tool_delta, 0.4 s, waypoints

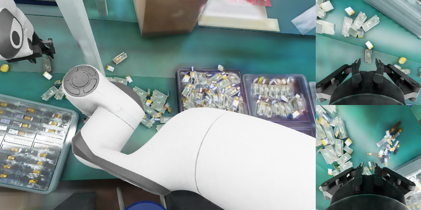R -94 681 130, 0 100 0, -69 0 -72, 29. L -328 682 333, 0 100 -1, -96 0 -29, 50. Camera 720, 15 96 24, 99 -15 0

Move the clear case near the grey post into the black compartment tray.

R493506514499500502499 L497500511500500501500
